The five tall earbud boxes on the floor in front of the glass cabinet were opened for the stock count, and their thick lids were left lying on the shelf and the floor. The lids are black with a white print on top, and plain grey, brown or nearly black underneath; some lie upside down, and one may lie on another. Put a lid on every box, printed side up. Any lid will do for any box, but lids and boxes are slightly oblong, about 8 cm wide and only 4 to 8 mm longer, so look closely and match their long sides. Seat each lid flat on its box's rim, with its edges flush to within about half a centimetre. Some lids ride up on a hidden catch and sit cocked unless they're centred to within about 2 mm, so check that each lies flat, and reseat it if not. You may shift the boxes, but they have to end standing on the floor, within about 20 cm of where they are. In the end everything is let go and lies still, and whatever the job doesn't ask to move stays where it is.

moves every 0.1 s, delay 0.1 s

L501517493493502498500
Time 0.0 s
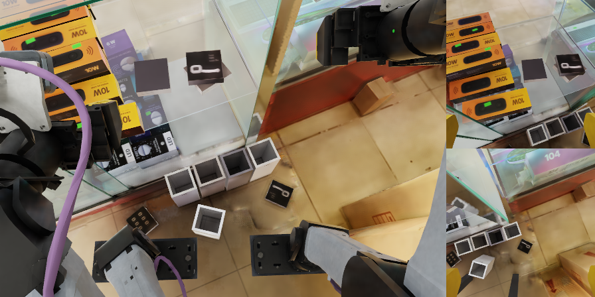C571 R553593323498586550600499506093 L451594299496556583600499505093

L501534486485503495500
L499554476478502491500
L499568469473502487500
L497574465472499483500
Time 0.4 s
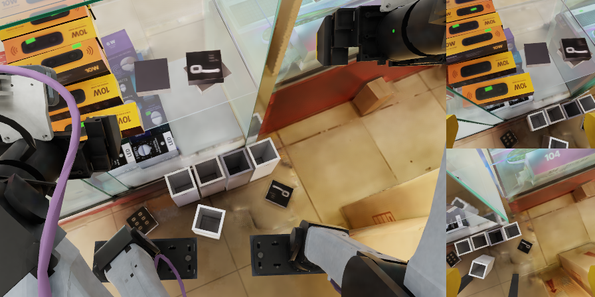C571 R553593323498586550600499506093 L449603295496567574600497508093

L498573464474498481500
L494572465476494479500
L491570466477491478500
L488569469479487477500
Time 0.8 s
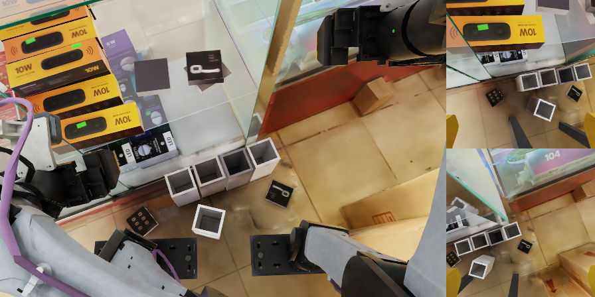C571 R553593323498586550600499506093 L445624286504582556597483518093

L485568471481483477500
L483565476483481479500
L482562481485480480500
L483556486486480483500
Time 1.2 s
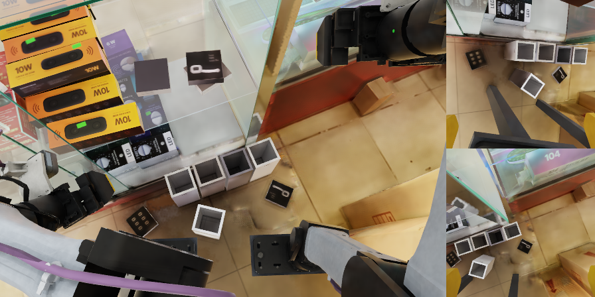C571 R553593323498586550600499506093 L439649276522590538582462543093

L484553488487479485500
L487549491488479486500
L489549492488479486500
L491548493487478486500
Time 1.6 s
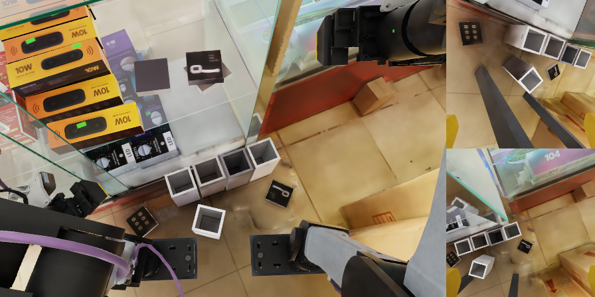C571 R553593323498586550600499506093 L434667272531590531565456563093

L493547494487477486500
L495547494487477486500
L496548494487477486500
L496548495487477486500
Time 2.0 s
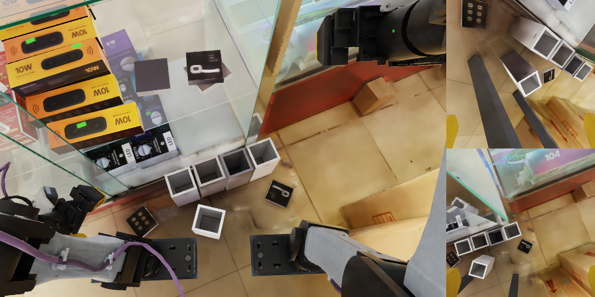C571 R553593323498586550600499506093 L431683271537589527544457579093

L493547497487477488500
L490548499487477490500
L491549499487477490500
L494552499487476489500
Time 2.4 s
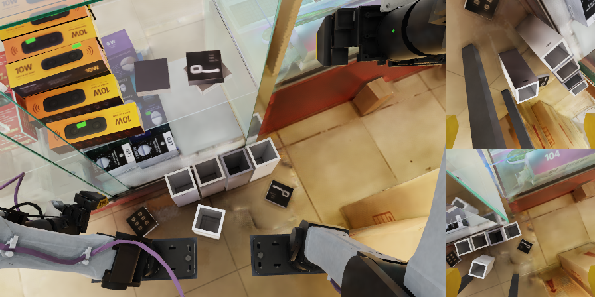C571 R553593323498586550600499506093 L430699270542587525522463590093

L496553499488475488500
L498556499488473488500
L499558499488472488500
L502560499489471488500
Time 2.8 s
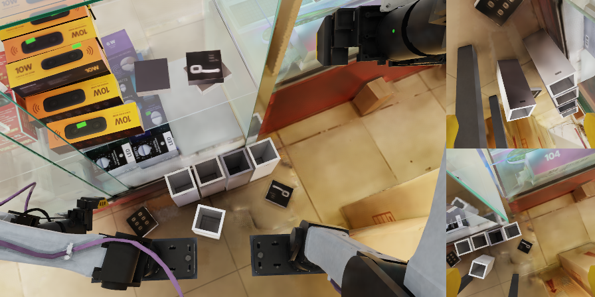C571 R553593323498586550600499506093 L426717270544586525498473596093

L503560500489470488500
L505561501491469488500
L506561503492469489500
L507563504493468489500
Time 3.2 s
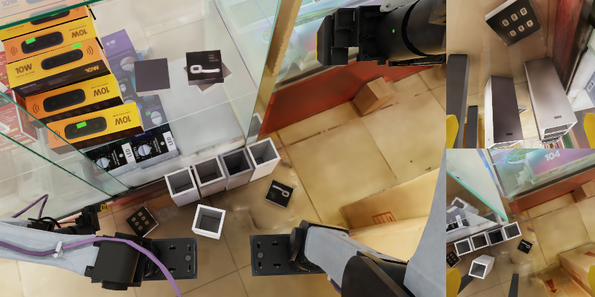C571 R553593323498586550600499506093 L424739270542587527472484595093

L509564504494468489500
L511563504495469489500
L513561503496471490500
L516547503498478490500
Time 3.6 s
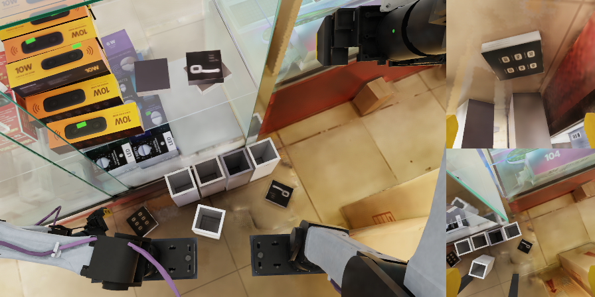C571 R553593323498586550600499506093 L421762270536588532447492584093

L519534503499484491500
L521520503500490491500
L522513503501494491500
L522511504501496491500
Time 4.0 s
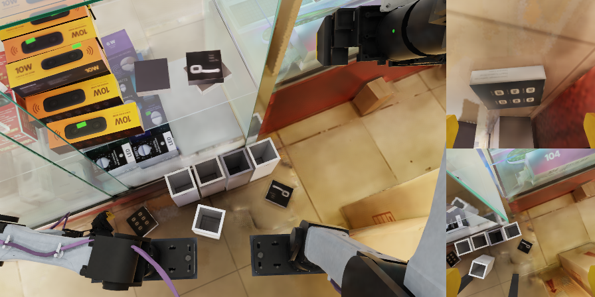C571 R553593323498586550600499506093 L421774271532589534436494576093

L525510504501497491500
L526510504501497491500
L527510505501498491500
L527506505501499491500
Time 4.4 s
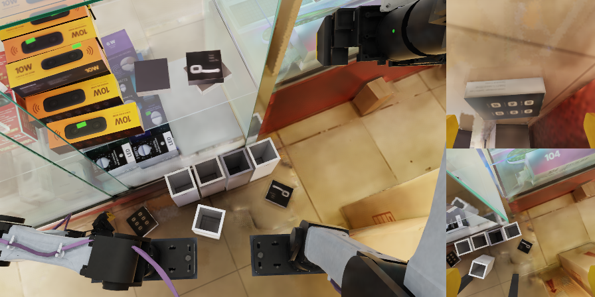C571 R553593323498586550600499506093 L420777271530589534434494575093

L527502504501499491500
L524499503502499491500
L523499502502499491500
L524499502502499491500
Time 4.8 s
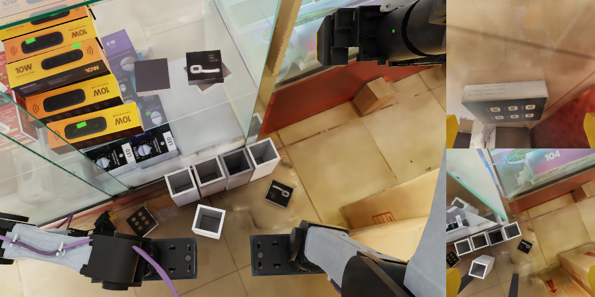C571 R553593323498586550600499506093 L421779272531589534434494575093

L525499502501499491500
L525498501501499491500
L520498500500499492500
L514497500500500494500
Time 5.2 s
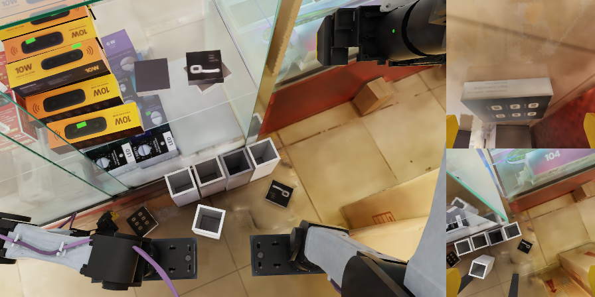C571 R553593323498586550600499506093 L423779272532588535434494575093

L508498500500500496500
L503499500
hold
hold
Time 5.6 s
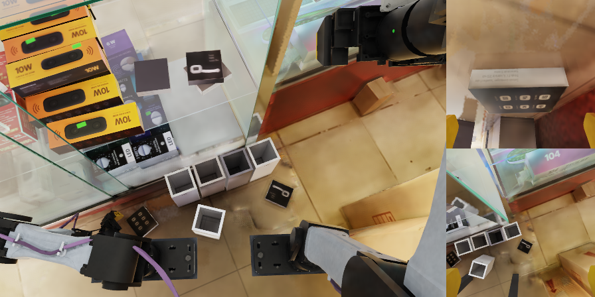C571 R553593323498586550600499506093 L427779272537586536433498574093

hold
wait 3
L502504502499500500500
L505507504498500499500
L508510505
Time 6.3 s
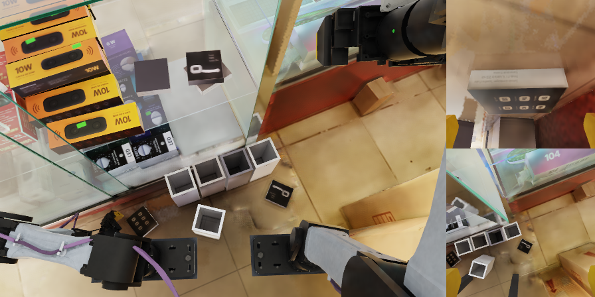C571 R553593323498586550600499506093 L427779273537586535433498574093

L508511505498501499500
L504507503
L499504502
L496501501
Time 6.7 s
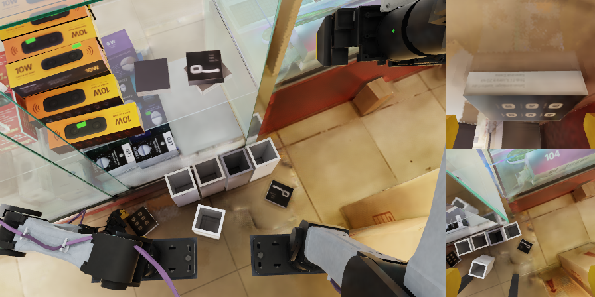C571 R553593323498586550600499506093 L430782274540585533435501576093

L495500501
L496500500
L496500500
L496500500
L496500500
L496500501
L496500501
L496500500
L496500500
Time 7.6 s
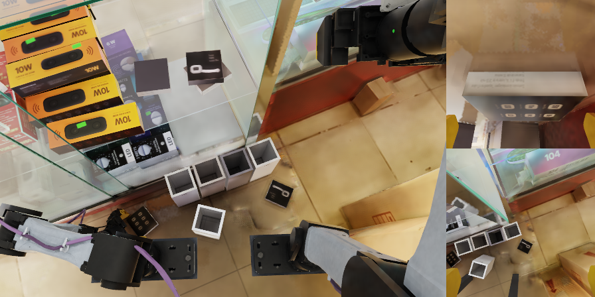C571 R553593323498586550600499506093 L430782274540585533434501575093

L496500500
L496500500
L497500500
L498500500
L498500500
hold
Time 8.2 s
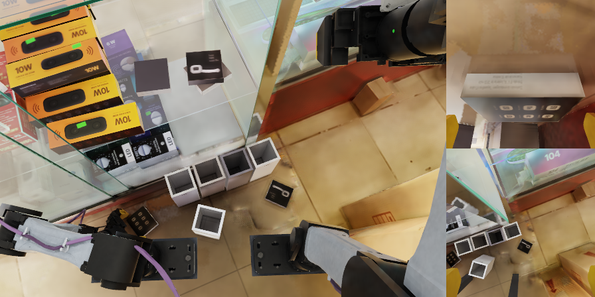C571 R553593323498586550600499506093 L430782274539586534434501575093

hold
L498504499
L498508497500499501500
L499509497
L504509497
L509510496
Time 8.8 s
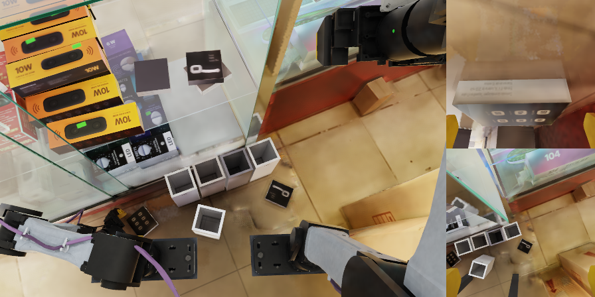C571 R553593323498586550600499506093 L427783275537586534434499575093

L511510495
L512511495
L513511495499499498500
L512513496
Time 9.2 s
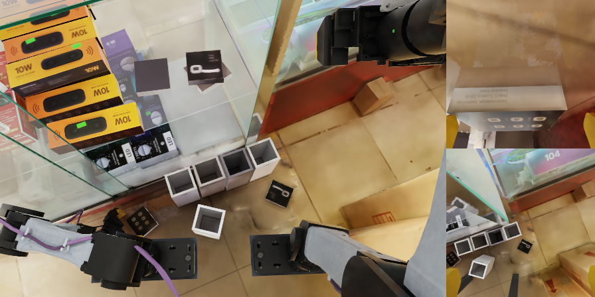C571 R553593323498586550600499506093 L427784275537586534434499575093

L511516496
L511516496
L511515496
L512515496
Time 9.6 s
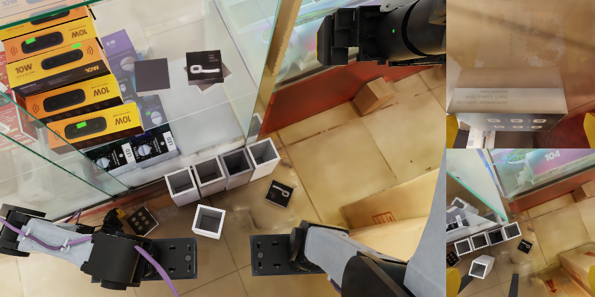C571 R553593323498586550600499506093 L427785275539586534433501575093

L511514496
L511514496
L511514496
L511515496
L511514496
L511514496
L512514496
L511514496
L511514496
L511514496
L500498499501501504500
L490482501502501505500
L491469501501502505500
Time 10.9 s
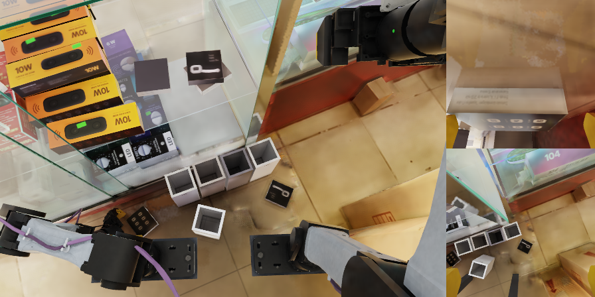C571 R553593323498586550600499506093 L427785275539586534433501574093

L491458501501503502500
L494473500501502502500
L503493498500502500500
L506508497500501500500
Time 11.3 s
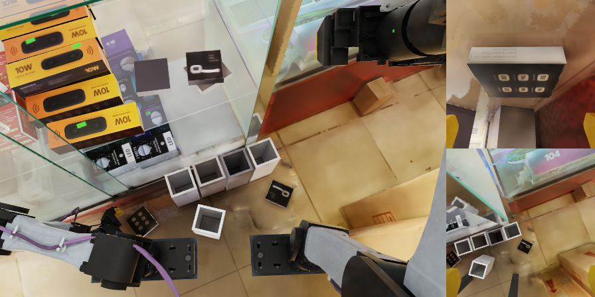C571 R553593323498586550600499506093 L428774275540585533434501575093

L508513497
L506517497500501500500
L507518497
L508513497
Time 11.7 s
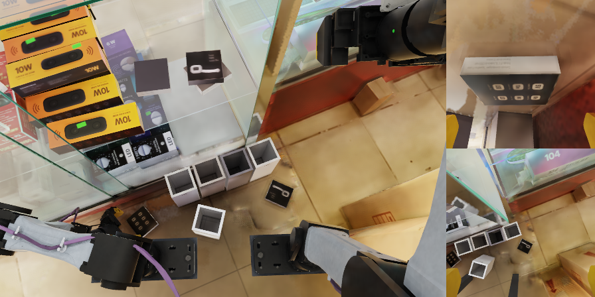C571 R553593323498586550600499506093 L426777275538586534434500575093

L510508497
L513505496
L513504496
L513504495
L513504496
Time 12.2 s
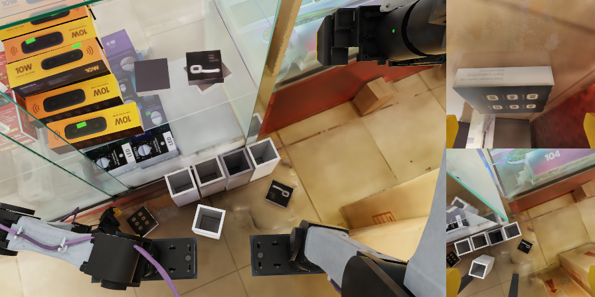C571 R553593323498587550600499506093 L425779275537586534434499575093

L511504496
L507502497
L503500498
hold
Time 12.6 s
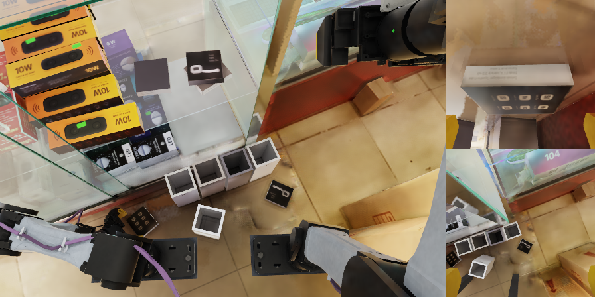C571 R553593323498587550600499506093 L429780274539586534435500576093

hold
hold
hold
hold
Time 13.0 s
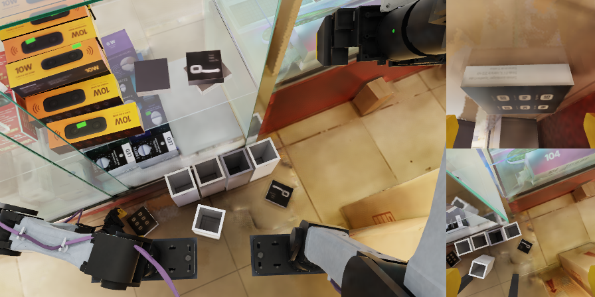C571 R553593323498587550600499506093 L429780274539586533435500576093

hold
L498500500
L499505500
L501510500
L503509499
L507506498
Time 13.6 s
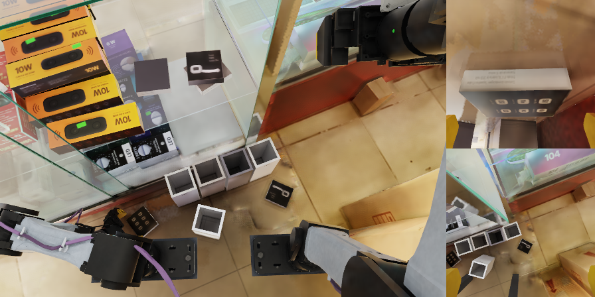C571 R553593323498587550600499506093 L428781274539586533435500576093

L507502498
L507502499
L507502499
L507502499
L505501499
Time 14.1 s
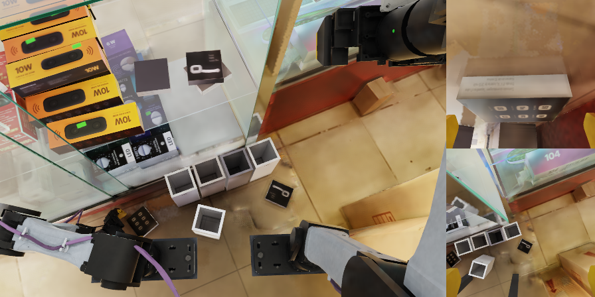C571 R553593323498587550600499506093 L428782274539586533435500576093

L502501500
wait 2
L500504500500499501500
L501508499
L501509499
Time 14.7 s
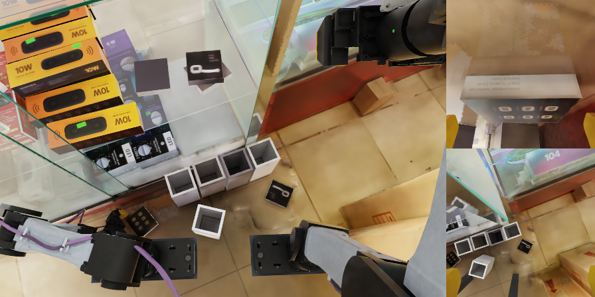C571 R553593323498587550600499506093 L430783274540586533435501576093

L499508499
L496506500500498502500
L496507500
L497509500
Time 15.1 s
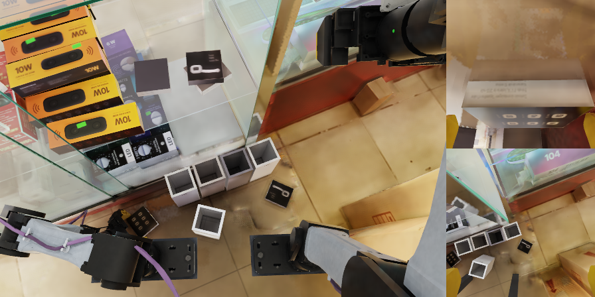C571 R553593323498587550600499506093 L431784274540585533435501576093

L497511500
L497514500499499504500
L496516500499500505500
L496516499498500505500
